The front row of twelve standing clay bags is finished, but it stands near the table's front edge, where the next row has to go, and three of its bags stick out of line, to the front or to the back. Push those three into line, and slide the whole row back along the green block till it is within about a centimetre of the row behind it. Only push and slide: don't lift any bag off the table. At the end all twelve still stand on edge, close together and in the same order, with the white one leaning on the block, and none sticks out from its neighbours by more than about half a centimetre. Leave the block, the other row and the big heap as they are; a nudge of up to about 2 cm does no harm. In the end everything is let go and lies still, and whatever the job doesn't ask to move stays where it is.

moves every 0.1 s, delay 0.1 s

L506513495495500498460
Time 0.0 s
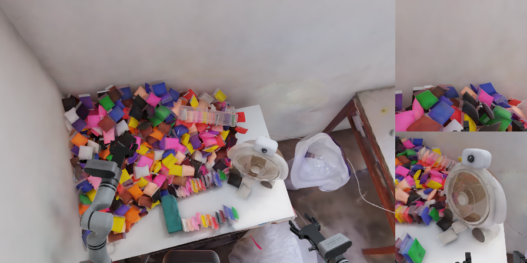C563 R594774298469556577593499538064e580756215 L432744368514526596599501486065e416763256

L512526489490500495460
L515529488489501495460e492498498
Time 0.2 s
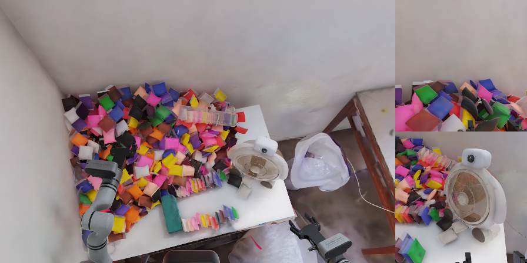C563 R594774298469556577593499538064e580756215 L433748367514530594599498486043e417763256

L515527487489501495466e487497499
L511528484489500497478
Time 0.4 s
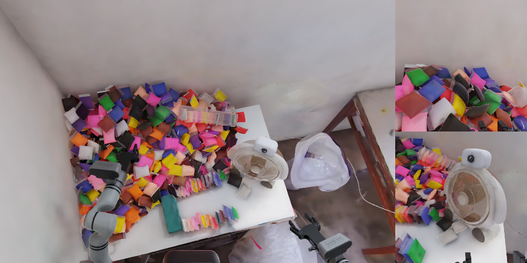C563 R594774298469556577593499538064e580756215 L437754364516537592599492486015e416763256

L513527484489501496493
L515527483489501495500e491497500
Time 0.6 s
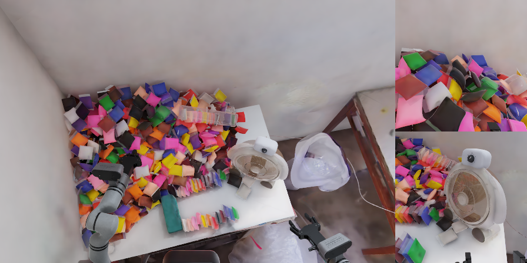C563 R594774298469556577593499538064e580756215 L439759361518543588598488486000e415763256

L516527481488500495500e488496500
L513525481489501497500
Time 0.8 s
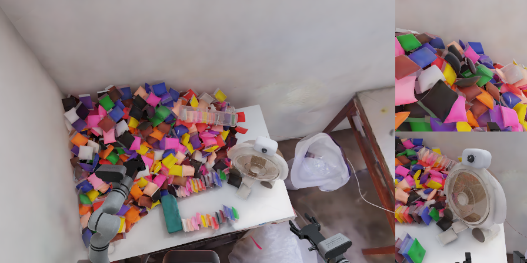C563 R594774298469556577593499538064e580756215 L443765358520550584598482487000e414763256

L515522481489501496500
L519522479489501494500
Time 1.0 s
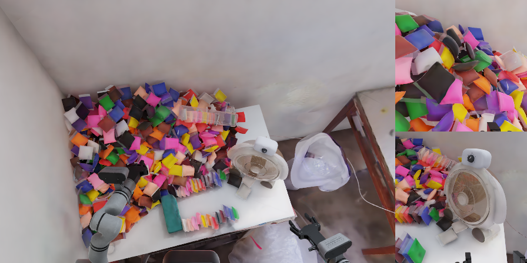C563 R594774298469556577593499538064e580756215 L445770354522556580597479489000e413763256

L520521478489501495500e493497501
L519521477489500495500e489495503
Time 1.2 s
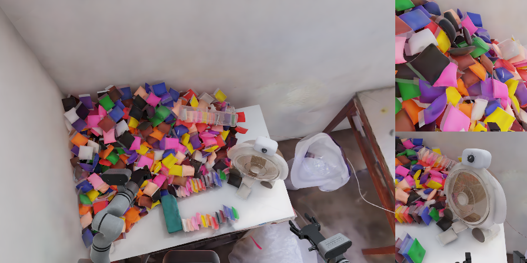C563 R594774298469556577593499538064e580756215 L450775349525561575596473490000e414763256

L516520477489501497500
L517519476489501496500
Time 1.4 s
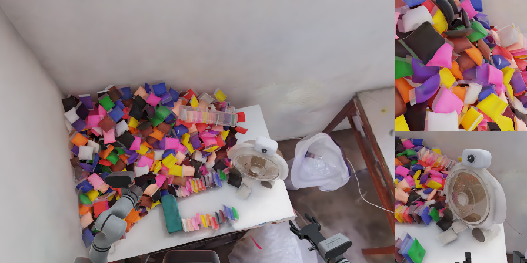C563 R594774298469556577593499538064e580756215 L453779345527566570595469493000e412762256

L520517475489501495500
L522516473489501494500e497498503
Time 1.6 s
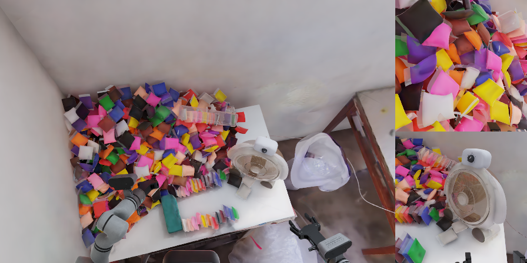C563 R594774298469556577593499538064e580756215 L457783340529571564594465495000e413762256

L521515473489501494500e493496503
L517513474489501496500
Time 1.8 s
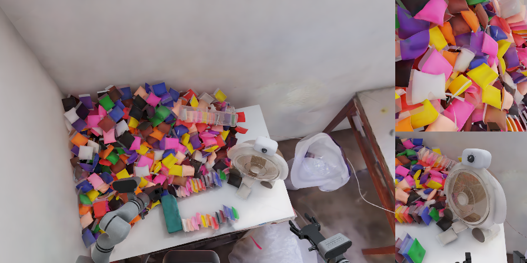C563 R594774298469556577593499538064e580756215 L462786334533574558592460498000e413762257

L519512472489501496500
L522511472489502495500
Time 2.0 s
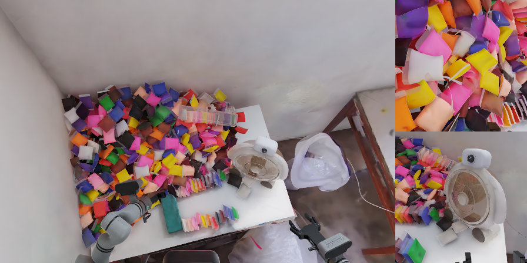C563 R594774298469556577593499538064e580756215 L465789329536578552590457501000e413762257

L522510471489501495500e497498504
L521508471489501495500e495496505
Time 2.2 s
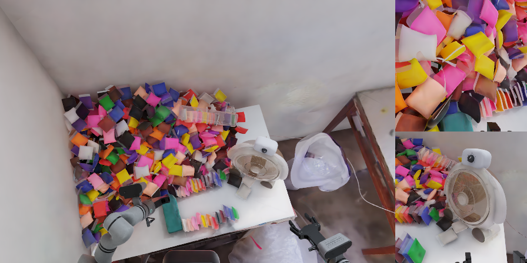C563 R594774298469556577593499538064e580756215 L470792323539580545589454505000e414762257

L519506473490502496500
L520506471489501495500
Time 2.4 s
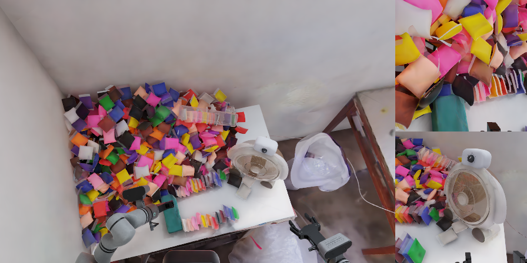C563 R594774298469556577593499538064e580756215 L474793317542582539587451508000e414762258

L522504469488501494500
L520503472489501495500e496497505
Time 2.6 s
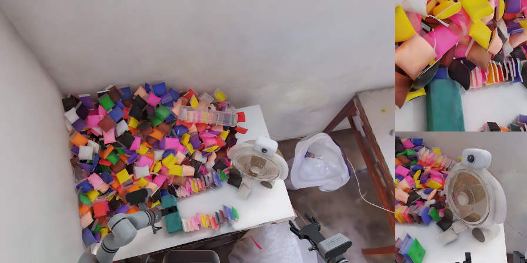C563 R594774298469556577593499538064e580756215 L478794311546583532585448512000e415762258

L513502483494501497500e488493507
L508501488496501499500
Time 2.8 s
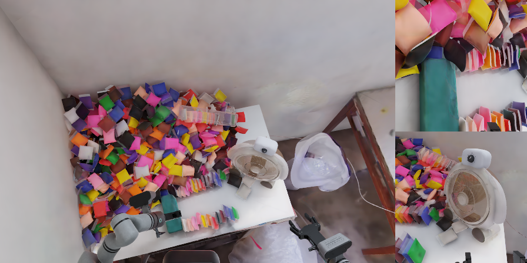C563 R594774298469556577593499538064e580756215 L482795306549583526583446515000e415762259

L508500487495500498500
L510499485495501497500
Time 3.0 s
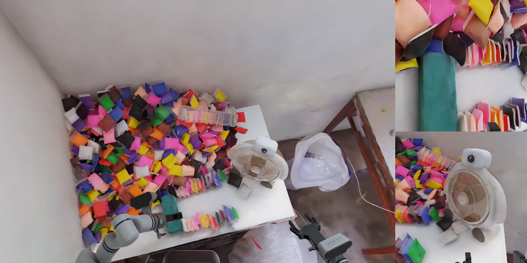C563 R594774298469556577593499538064e580756215 L484795304550583523582446517000e414761259

L508500488496500498500e493495505
L507500490496500499500e490493507
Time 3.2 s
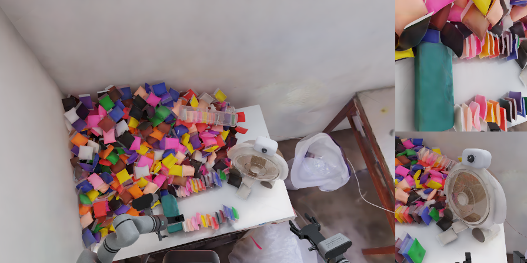C563 R594774298469556577593499538064e580756215 L486795301552583520581445519000e414761260

L504499494498501499500
L504500494498501499500
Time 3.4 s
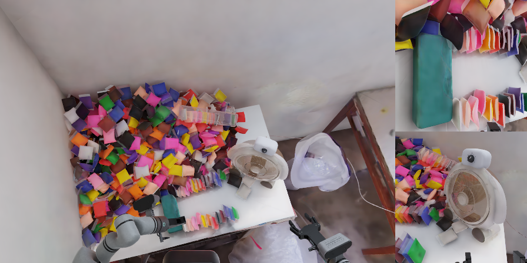C563 R594774298469556577593499538064e580756215 L487795299552583518581445520000e412760261

L504500494498500499500
L505500493497500499500e494496504
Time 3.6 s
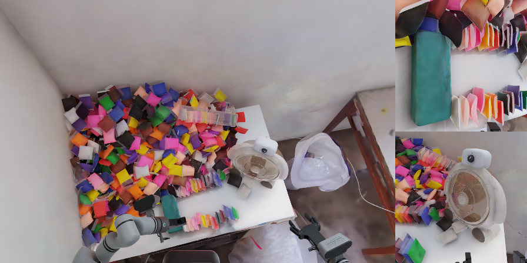C563 R594774298469556577593499538064e580756215 L488795298553583517581444520000e412760261

L505500493e492495505
L501500498
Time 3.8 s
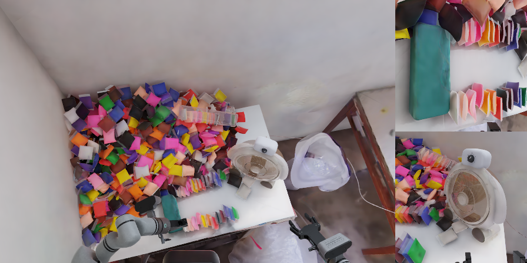C563 R594774298469556577593499538064e580756215 L489795297554583515580444522000e411759262

hold
hold
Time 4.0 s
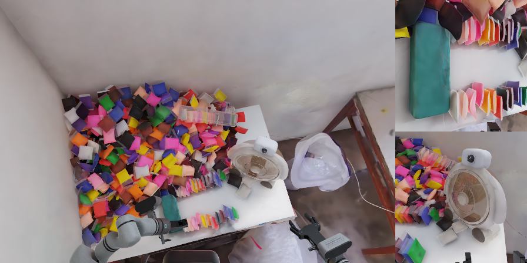C563 R594774298469556577593499538064e580756215 L489795296554583515580444522000e411759262

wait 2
L513508496500501497500
L525516492499501496500
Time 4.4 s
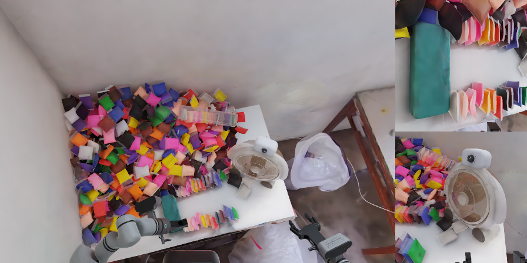C563 R594774298469556577593499538064e580756215 L490795296554583515580444521000e411759261

L529519489498500495500
L518510494500500497500e499501496
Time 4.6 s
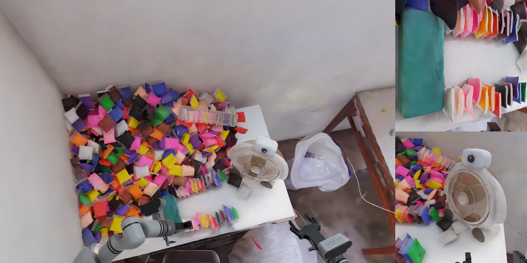C563 R594774298469556577593499538064e580756215 L496799294557581514578441521000e413761259

L517511495500500497500e497499499
L523516495501500497500
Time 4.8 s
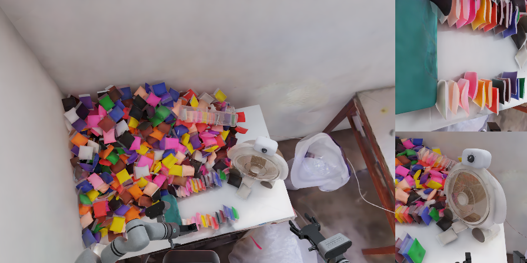C563 R594774298469556577593499538064e580756215 L500801293559580514577439521000e413762257

L528519491499499496500
L518510494499500497500e500501499
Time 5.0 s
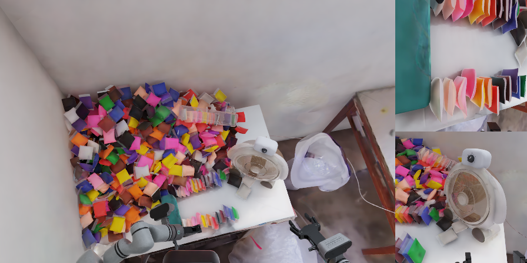C563 R594774298469556577593499538064e580756215 L505805292561578514576438520000e414763256

L517511495500500497500e498499502
L523516494501500496500
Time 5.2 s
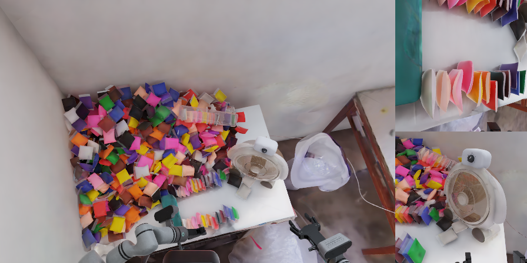C563 R594774298469556577593499538064e580756215 L509807290563577513574436521000e415763255

L529519490500499495500
L518510495500499497500e503500502
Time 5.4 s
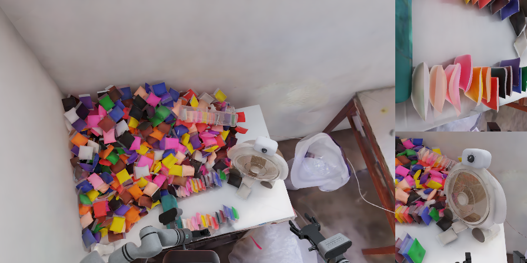C563 R594774298469556577593499538064e580756215 L514811289565575514572434520000e416764254

L518510495499500497500e502498507
L523516495501501497500
